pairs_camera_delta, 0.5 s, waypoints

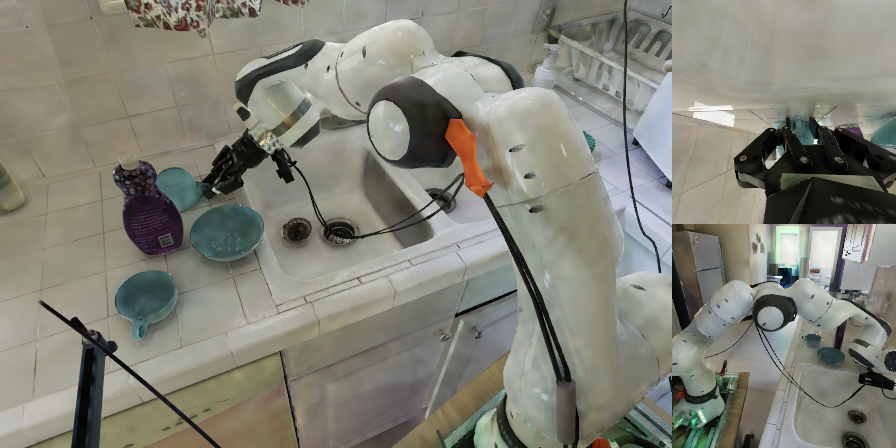R -295 -83 991, -76 60 25, 31 67 -67, 37. Camera 659, 0 -70 -71

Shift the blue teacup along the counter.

position x=+51 y=-34 z=-56 rotation rx=+2.1 ry=-0.5 rz=-3.5 grip=-1
